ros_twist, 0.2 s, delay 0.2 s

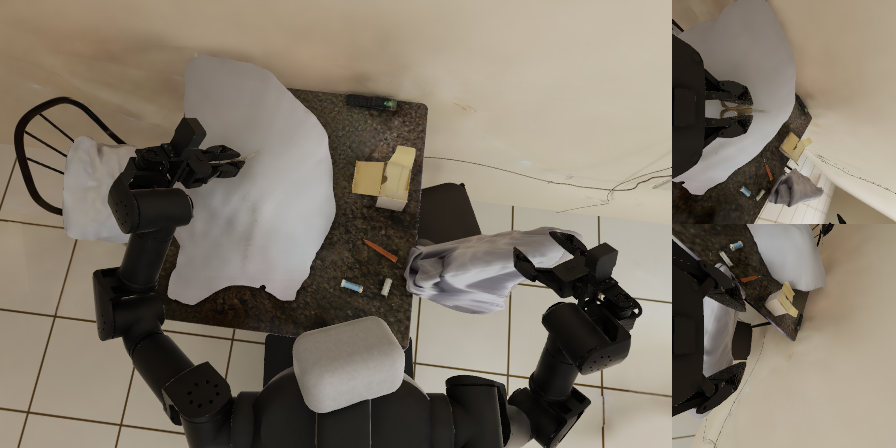R 375 -438 241, 74 33 -59, 39 -92 -3, 92. L 555 246 272, 41 -58 -71, -81 -58 0, 17. Camera 131 11 1278, 26 0 -97, 1 -100 0

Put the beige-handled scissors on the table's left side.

right_twist: {linear: {x: 0.000, y: 0.000, z: 0.000}, angular: {x: 0.00, y: 0.00, z: 0.00}}
right_gripper: {position: 0.092}
left_twist: {linear: {x: -0.181, y: 0.142, z: -0.033}, angular: {x: -0.09, y: -0.03, z: -0.31}}
left_gripper: {position: 0.000}
